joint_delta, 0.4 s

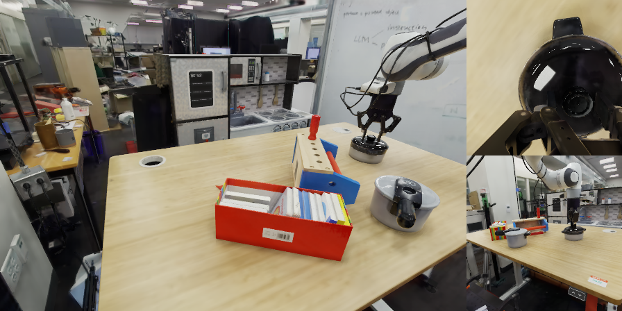R joints -31 32 16 -89 -9 120 -138, 663 -218 84, 0 0 -100, -83 -56 0, 46. Camera 249 639 392, 77 -46 -45, -51 -86 2

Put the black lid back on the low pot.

R499500500503500497499512
